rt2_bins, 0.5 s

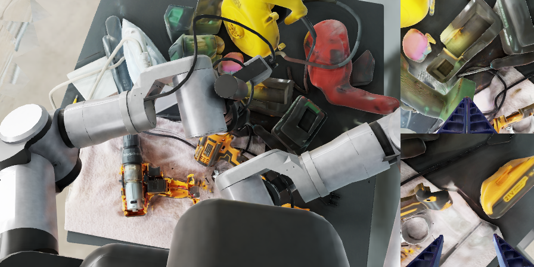R 183 -95 114, 12 -23 -97, -74 -67 7, 58. L 380 -9 142, 25 -27 -93, -74 -68 0, 3. Camera 125 27 1145, 18 2 -98, 12 -99 0

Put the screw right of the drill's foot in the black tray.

0 130 149 125 146 138 176 109 160 92 119 120 121 146 255
